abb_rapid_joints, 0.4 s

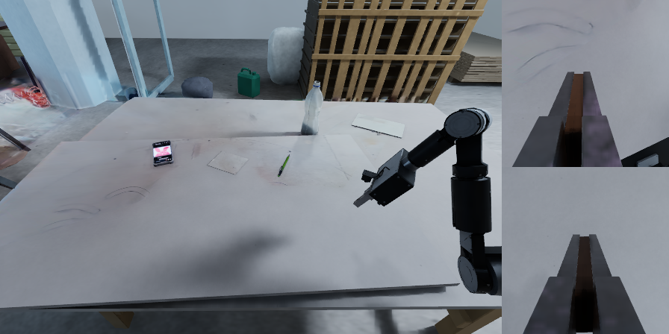R joints 151 -75 -98 -89 53 130 -21, 580 -303 125, 14 38 -91, 83 -55 -10, 0. L joints -71 17 72 -104 -125 61 -11, 576 619 199, 27 -40 -88, -9 -92 39, 0. Torso joints 495. Base. Head 0 39. Camera 128 0 621, 77 0 -63, 0 -100 0
T_ROB_R: MoveAbsJ [150.9,-74.7,-98.5,-88.6,53.2,129.6,-21.2], vmax, fine, tool0;
T_ROB_R: g_MoveTo 0.0;
T_ROB_L: MoveAbsJ [-70.6,17.4,72.5,-104.2,-124.6,61.2,-10.7], vmax, fine, tool0;
T_ROB_L: g_MoveTo 0.0;
Set_torso [495.4];
Set_base [0.0,0.0,0.0];
Set_head [-0.1,39.0];

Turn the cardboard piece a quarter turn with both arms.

Set_base [19.9,2.3,-0.2];
Set_head [0.0,38.9];
